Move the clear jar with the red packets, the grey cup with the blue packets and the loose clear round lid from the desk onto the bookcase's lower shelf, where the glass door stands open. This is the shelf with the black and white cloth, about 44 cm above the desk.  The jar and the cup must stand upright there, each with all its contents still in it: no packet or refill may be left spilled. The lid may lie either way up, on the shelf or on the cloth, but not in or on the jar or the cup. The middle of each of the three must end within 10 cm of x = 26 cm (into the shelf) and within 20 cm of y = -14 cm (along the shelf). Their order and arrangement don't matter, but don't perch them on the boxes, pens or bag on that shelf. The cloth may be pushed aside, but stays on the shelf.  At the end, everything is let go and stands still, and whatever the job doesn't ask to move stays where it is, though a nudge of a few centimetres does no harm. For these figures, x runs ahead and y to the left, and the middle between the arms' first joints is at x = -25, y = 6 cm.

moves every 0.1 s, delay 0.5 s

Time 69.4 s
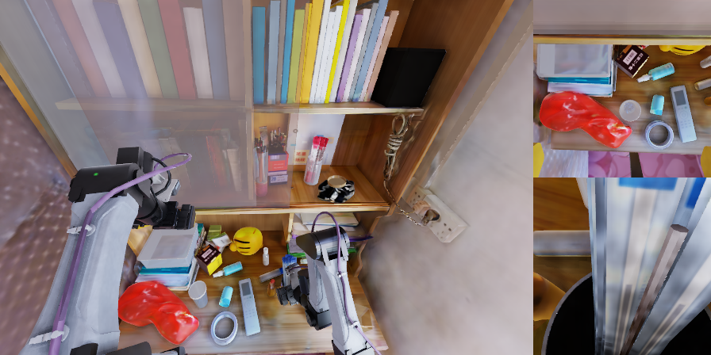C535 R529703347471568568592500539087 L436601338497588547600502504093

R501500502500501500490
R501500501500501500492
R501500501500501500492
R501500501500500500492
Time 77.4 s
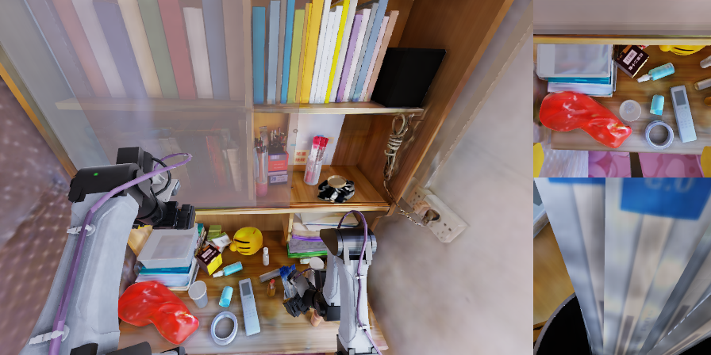C535 R530703338446571546567503574077 L436601338497588547600502504093

R501475491495500500490
R501475492495500500490
R501473495497501500490
R500468506502501500490
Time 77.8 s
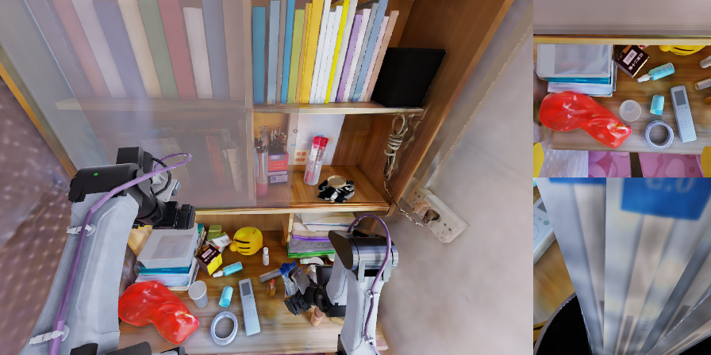C535 R530695337446572545567505574077 L436601338497588547600502504093

R500463517508501500490
R500472519507500500490
R500483516506500500490
R500492512503500500490
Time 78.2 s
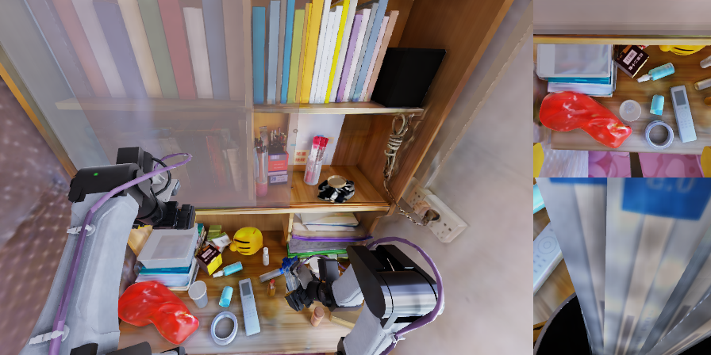C535 R530685335446572544567505574077 L436601338497588547600502504093

R500494510503501500490
R500492512504501500490
R500491514505500500490
R500491514506500500490
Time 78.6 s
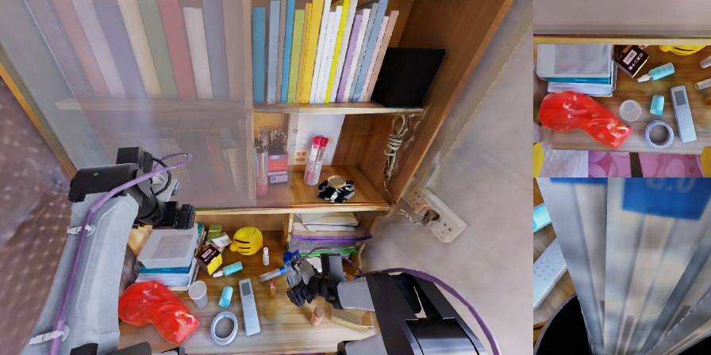C535 R530677336446570546567503574077 L436601338497588547600502504093

R500493512505500500490
R500496507503500500490
R500498505
R500498505
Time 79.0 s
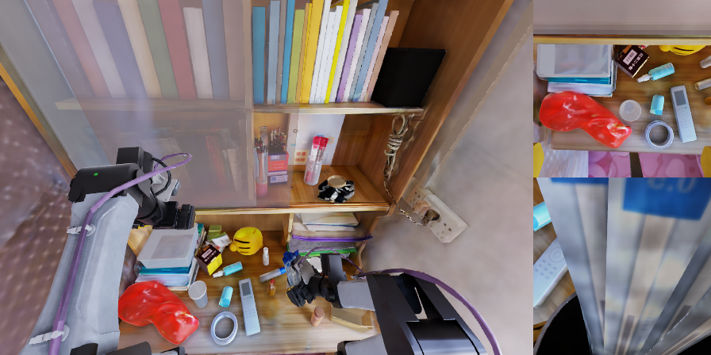C535 R530677336446571545567504574077 L436601338497588547600502504093

R500498504
R500499503
hold
hold
